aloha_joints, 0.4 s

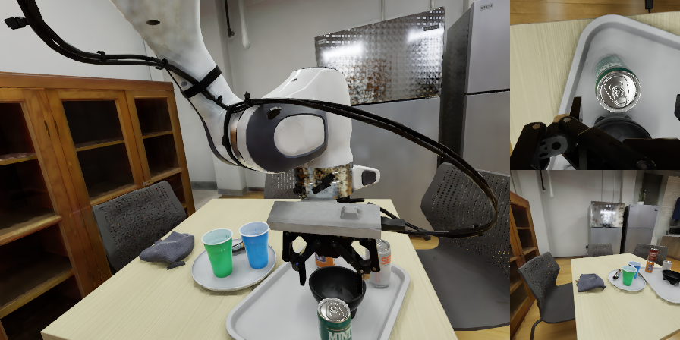R joints -18 10 -23 -140 5 149 -42, 360 -326 160, -2 -1 -100, 9 100 -1, 87. Camera -18 -347 464, 92 31 -23, 29 -95 -12
[-0.317, 0.179, -0.402, -2.439, 0.087, 2.604, -0.737, 1.00]

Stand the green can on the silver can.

[-0.332, 0.193, -0.387, -2.417, 0.123, 2.601, -0.786, 1.00]
